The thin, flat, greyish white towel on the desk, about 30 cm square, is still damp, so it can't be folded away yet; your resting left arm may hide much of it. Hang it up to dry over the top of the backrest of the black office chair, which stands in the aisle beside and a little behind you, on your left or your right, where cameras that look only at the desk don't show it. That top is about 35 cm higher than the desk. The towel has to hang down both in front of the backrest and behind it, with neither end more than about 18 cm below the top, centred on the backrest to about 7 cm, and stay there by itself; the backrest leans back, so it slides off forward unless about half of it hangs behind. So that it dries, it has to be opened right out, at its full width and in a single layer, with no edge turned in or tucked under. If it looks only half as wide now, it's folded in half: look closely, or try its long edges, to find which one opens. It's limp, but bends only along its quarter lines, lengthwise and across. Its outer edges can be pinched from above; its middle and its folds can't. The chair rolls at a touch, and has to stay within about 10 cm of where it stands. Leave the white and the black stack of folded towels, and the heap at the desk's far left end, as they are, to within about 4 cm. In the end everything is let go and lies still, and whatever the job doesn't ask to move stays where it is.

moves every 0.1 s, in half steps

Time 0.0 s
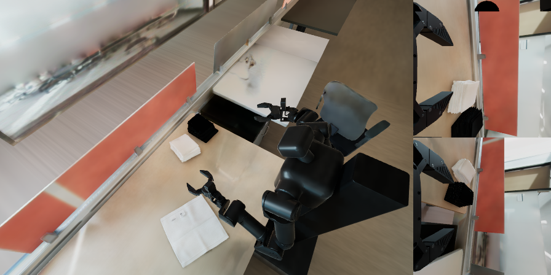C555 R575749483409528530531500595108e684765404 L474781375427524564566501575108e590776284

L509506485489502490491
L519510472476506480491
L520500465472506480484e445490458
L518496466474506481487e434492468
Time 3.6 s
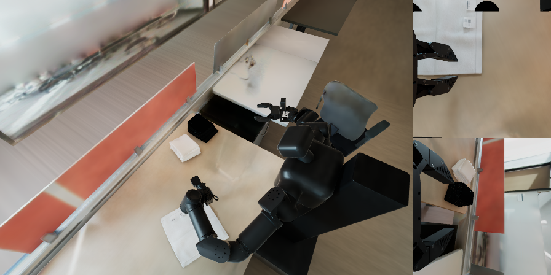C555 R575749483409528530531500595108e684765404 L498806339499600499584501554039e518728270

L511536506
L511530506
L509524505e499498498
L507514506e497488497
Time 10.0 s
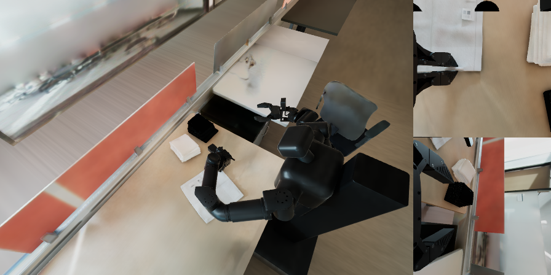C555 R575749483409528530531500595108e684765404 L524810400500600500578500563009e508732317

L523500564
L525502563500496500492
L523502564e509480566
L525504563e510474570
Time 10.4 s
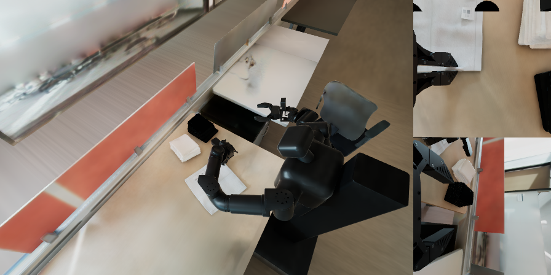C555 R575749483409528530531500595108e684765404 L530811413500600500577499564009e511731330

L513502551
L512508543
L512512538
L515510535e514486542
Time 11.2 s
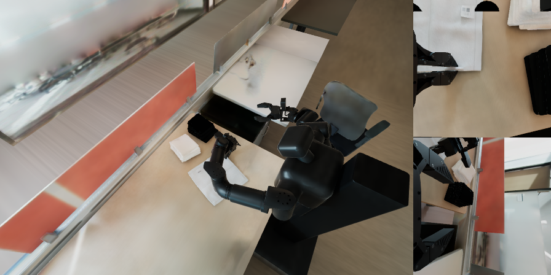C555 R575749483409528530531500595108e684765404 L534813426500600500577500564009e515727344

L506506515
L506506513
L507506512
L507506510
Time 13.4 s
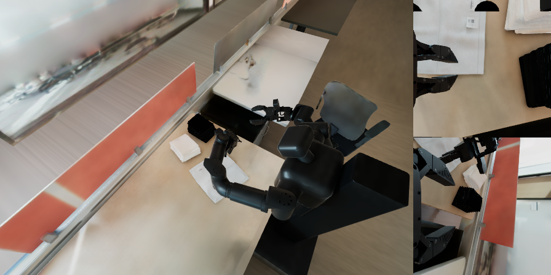C555 R567756476412543521520494598099e685763421 L534803426500600499576500565032e514721344

R461518471507484480494 L482450479
R466516476505486482491 L483460470
R462522473505486481493 L478464453e474466455
R457518471505484481494 L468462446e473460446
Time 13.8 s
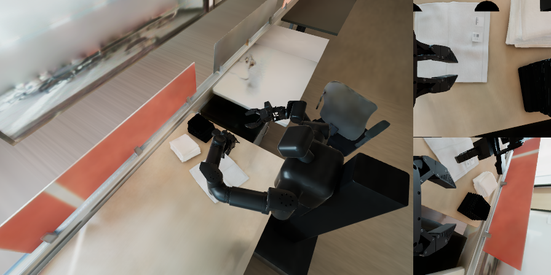C555 R561761470418555514509489599089e678760439 L529795418500600500576500565032e509716335

R457516471505484481490e439474596 L468462446
R457516471507484480492e431470593 L471466443
R461520475506486478494 L473466442
R458518473506484478491 L471466443e487464445
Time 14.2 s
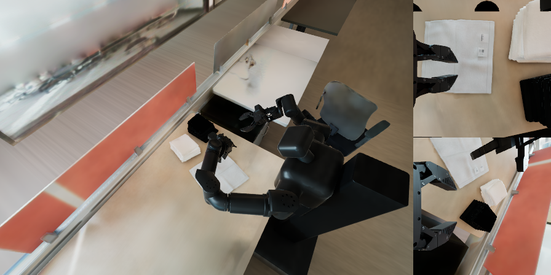C555 R553766463426567507496485599081e665754456 L523789406500600500576500565032e505711323

R457518477506484478493 L471470443e489460444
R460520478506486478494 L468474442
R459522476506486478490e434434563 L469484439
R459522476506484478492e428434555 L469492437
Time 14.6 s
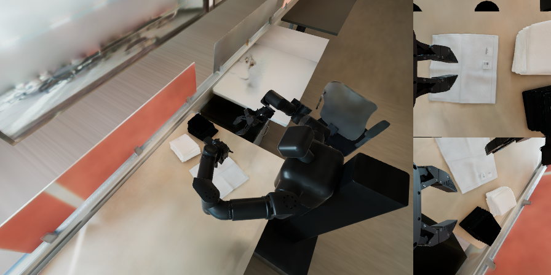C555 R545771458437578502483484597071e651742470 L516785394500600500576500565032e503706311

R462520477506486478494 L468496435
R460520474506486478491 L469496437e502480445
R457520471504484479492e415442526 L469494437e505478446
R458518474507484480494e419438520 L466494436
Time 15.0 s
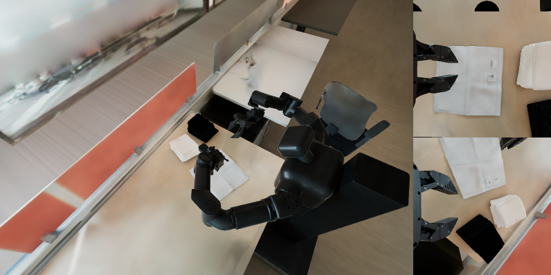C555 R538776452451587499471485594062e635732476 L509785381500600500576500565032e504704299

R459520476507486480491 L466496436
R457524471506486478493 L468496435
R459526470506484478494e413442494 L469494437
R458530473506484478492 L469494437
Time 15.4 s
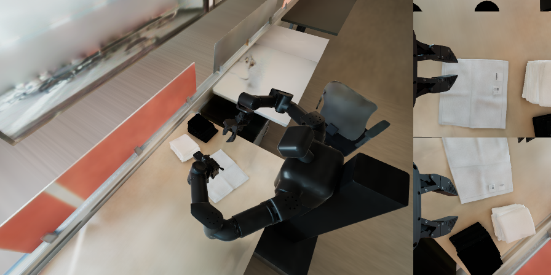C555 R530782446465594497459488590054e617723475 L503784368500600500576500565032e506704288

R457538475506486478494 L467496438
R458544468506486478495 L465496439
R459546470506484478493 L465494439
R459546470506484478494 L465492439
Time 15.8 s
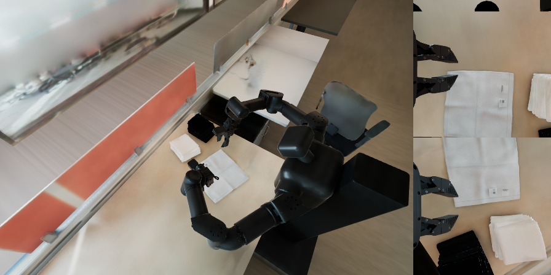C555 R522791440481598496448493585047e601716469 L496784355500600500576500564032e509704279

R460542474507486480495e423448453 L467494444
R475526482505492487500e449452468 L479496466
R480518498507494491494 L484494472
R480520493504494489494 L484494472
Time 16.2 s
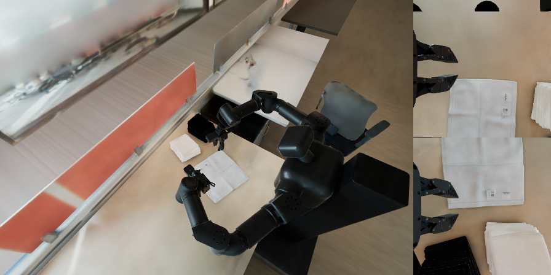C555 R517797436491600498442497582041e589709461 L492783347500600500576500565032e512704274

R479522487503494492500 L481496471
R483518490504494494500e468472466 L487496480
R487514495503496492500e472470471 L490496482
R487508501504496494500 L492496486
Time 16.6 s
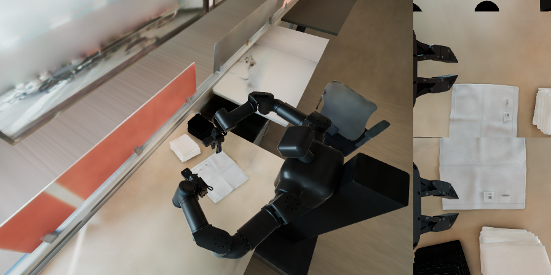C555 R514801433497600499439499579038e583705454 L489783342500600500576500565032e513705272

R487508499 L493496488
R491508495501498497500 L493496490
R491508495500496496500e483488477 L493496490
R491510495502496495500e480486474 L493498488
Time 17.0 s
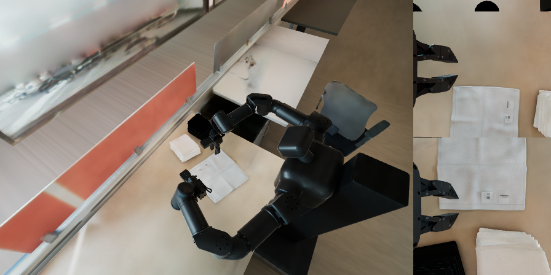C555 R512803432499600499437500578038e580704451 L488783340500600500576500565032e513704271

R492504501 L495498493e502488499
Le500488500
L498496501
hold
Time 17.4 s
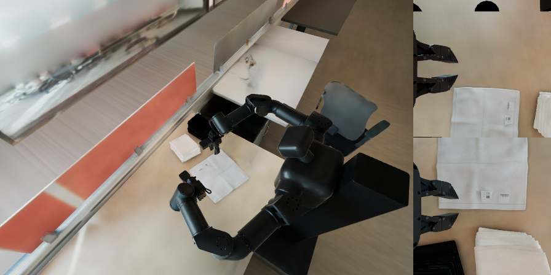C555 R511803432500600500437500578038e579704449 L487783339500600500576500565032e514703270

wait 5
R503518503
R507536506
R509534505
R509530505499504498500
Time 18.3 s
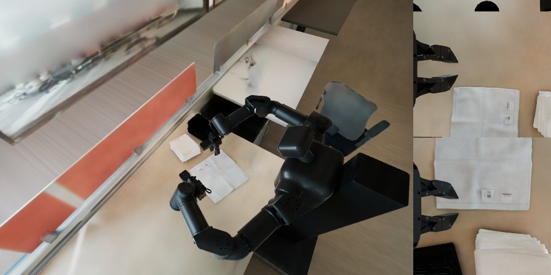C555 R512808433500600500437500578038e579706449 L487783339500600500576500565032e514703270

R504528505
R507530501
R505524502
R503520503
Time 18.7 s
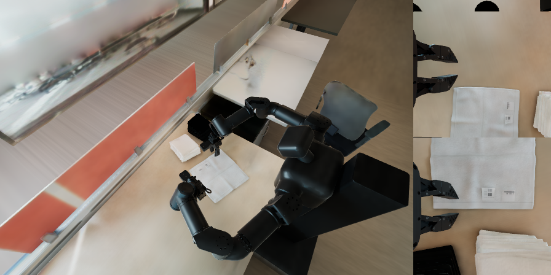C555 R512812433500600500438500578038e579709449 L487783339500600500576500565032e514703270

R503518501
R504516498
R504516498
R502516499
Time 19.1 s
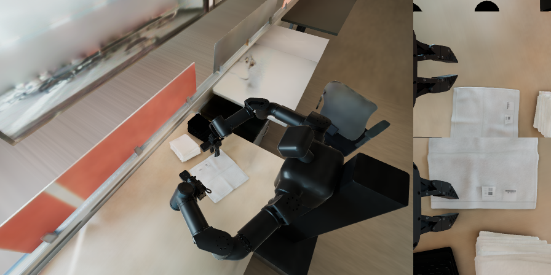C555 R512815433500600500438500578038e579710449 L487783339500600500576500565032e514703270

R502516499
R504514498
R504508498
R504506498
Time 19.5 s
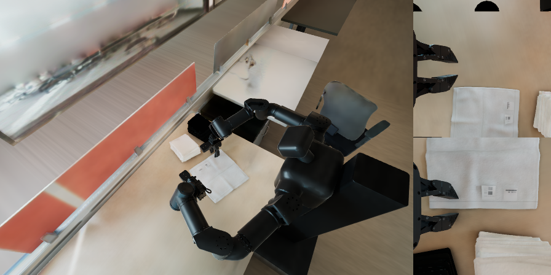C555 R512816433500600500438500578038e579711448 L487783339500600500576500565032e514703270

R504506498
R504506498
R504506498
R504506498
R504504498
R504504500
R503504501
R502504499
R504502498
R504502498
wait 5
R503506501
R502508499
R504508498
R504506500
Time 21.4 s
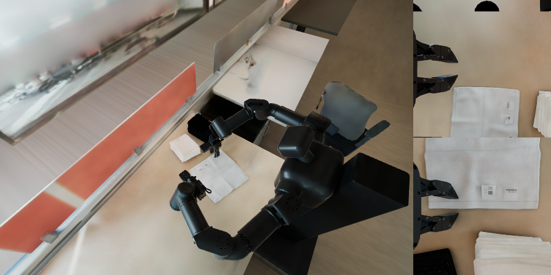C555 R512816433500600500438500579038e579711448 L487783339500600500576500565032e514703270

R504506500
R504506500
R504506500
R504506498
R504506498
R504506500
R504506500
R504506500
R504506500
R504506500
R504506498
R504498500
R504490500
R504492498500500500462
R500494500500500500462
R496496506503500501471
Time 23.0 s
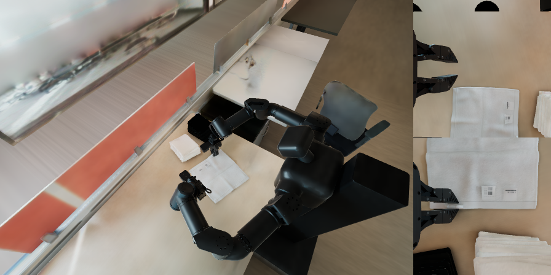C555 R512815433499600500438500578011e579711448 L487783339500600500576500565032e514703270

R503502503500500500487
R504502500499500498492
R504500500499500498492
R503500501500500500492
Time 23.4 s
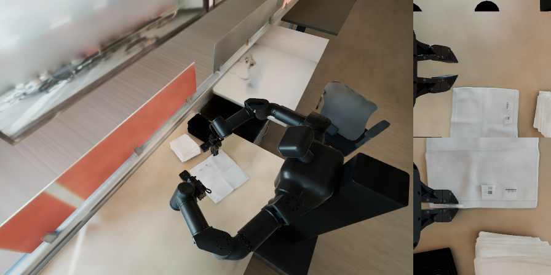C555 R512815433500600500438500578009e579711448 L487783339500600500576500565032e514703270

hold
hold
hold
hold
